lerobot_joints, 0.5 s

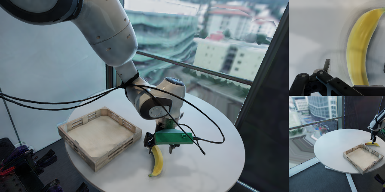R joints -22 46 -3 -104 4 149 -70, 579 -265 43, 0 1 -100, -69 72 1, 84. Camera 112 -476 587, 72 50 -47, 61 -79 9
{"j1.pos": -21.7, "j2.pos": 45.6, "j3.pos": -3.1, "j4.pos": -103.6, "j5.pos": 4.5, "j6.pos": 148.5, "j7.pos": -70.5, "grip.pos": 100}

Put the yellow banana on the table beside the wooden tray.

{"j1.pos": -21.0, "j2.pos": 35.3, "j3.pos": -4.1, "j4.pos": -108.3, "j5.pos": 3.5, "j6.pos": 143.3, "j7.pos": -69.9, "grip.pos": 100}
